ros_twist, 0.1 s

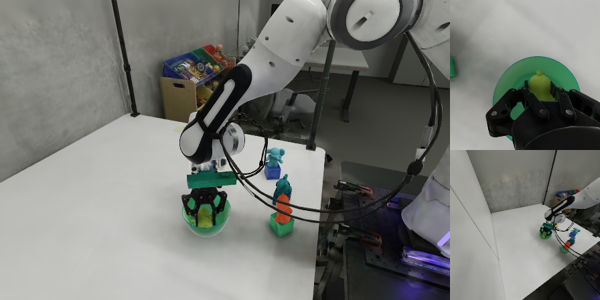R 592 106 45, -15 36 -92, 84 54 8, 50. Camera 355 572 641, 29 -79 -53, -94 -35 0

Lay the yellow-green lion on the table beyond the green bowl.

twist: {linear: {x: 0.021, y: 0.000, z: 0.160}, angular: {x: 0.00, y: 0.01, z: -0.04}}
gripper: {position: 0.010}
